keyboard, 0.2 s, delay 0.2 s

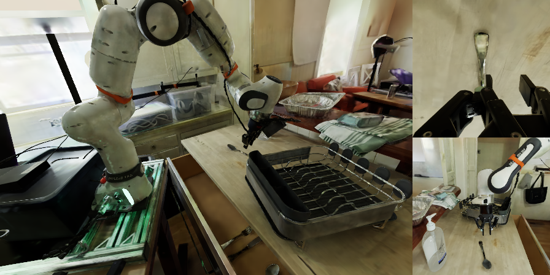R 168 428 763, -22 94 27, -76 1 -65, 38. Camera 514, -5 43 90, 99 11 0

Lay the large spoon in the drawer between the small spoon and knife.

> d1 f5 w3 q1
